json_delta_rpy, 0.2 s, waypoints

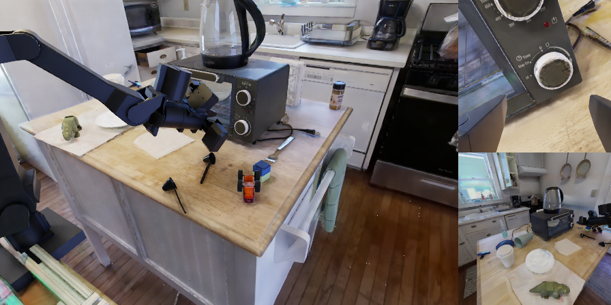R 433 -195 116, 88 -21 -42, -37 -86 -35, 54. Camera -83 -542 419, 71 44 -55, 51 -86 -2

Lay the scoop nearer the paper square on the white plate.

{"arm": {"position": {"x": -9.7, "y": 4.3, "z": 7.6}, "rotation": {"roll": -4.4, "pitch": 1.1, "yaw": 1.8}}}
